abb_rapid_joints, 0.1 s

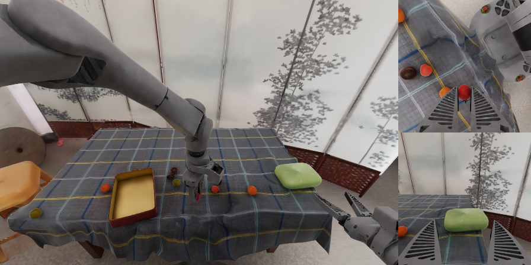R joints -94 -7 39 -113 23 -3 32, 405 -497 133, 97 0 -26, 0 -100 0, 119. L joints -60 9 134 -99 -52 32 -39, 439 17 85, -1 0 -100, -87 50 1, 28. Base. Camera 48 23 675, 82 -2 -57, -2 -100 2
T_ROB_R: MoveAbsJ [-94.2,-7.5,39.4,-112.6,23.5,-2.6,31.9], vmax, fine, tool0;
T_ROB_R: g_MoveTo 118.9;
T_ROB_L: MoveAbsJ [-60.2,9.4,134.2,-99.4,-51.9,31.9,-39.1], vmax, fine, tool0;
T_ROB_L: g_MoveTo 27.6;
Set_base [0.0,0.0,0.0];

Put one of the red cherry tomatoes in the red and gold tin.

T_ROB_L: MoveAbsJ [-63.3,12.6,135.5,-101.3,-50.9,30.1,-40.5], vmax, fine, tool0;
T_ROB_L: g_MoveTo 24.4;
